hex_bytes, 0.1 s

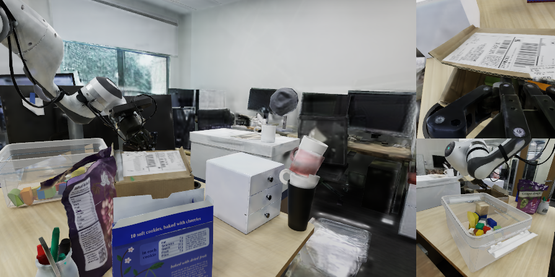R -177 233 768, 63 56 -54, -74 23 -63, 9. Camera 377, 1 21 98, 100 -4 0

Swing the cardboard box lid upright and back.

8B27EC7DF7AC67A873E38
